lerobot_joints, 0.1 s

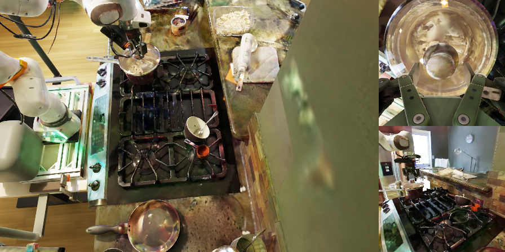R joints 20 -18 9 -140 2 124 -15, 386 212 195, 0 -1 -100, 67 -74 0, 66. Camera 568 -634 1110, 2 45 -89, 100 -8 -1
{"j1.pos": 19.5, "j2.pos": -17.5, "j3.pos": 9.3, "j4.pos": -140.4, "j5.pos": 2.2, "j6.pos": 123.5, "j7.pos": -15.4, "grip.pos": 75}

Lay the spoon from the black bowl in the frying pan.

{"j1.pos": 19.3, "j2.pos": -19.6, "j3.pos": 8.8, "j4.pos": -136.4, "j5.pos": 2.3, "j6.pos": 117.8, "j7.pos": -16.0, "grip.pos": 72}
